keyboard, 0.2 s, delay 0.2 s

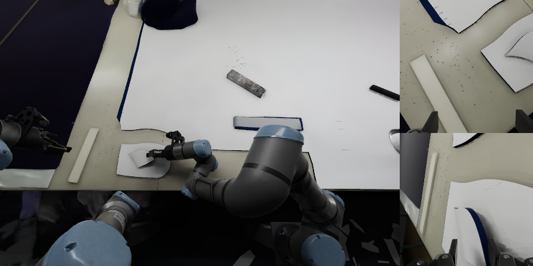R -250 821 258, -86 51 5, 51 85 16, 38. L -545 624 245, 15 97 21, 81 0 -59, 88. Camera 875, -1 91 42, 100 1 0

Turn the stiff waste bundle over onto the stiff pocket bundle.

R> d12 r3 w3 z9
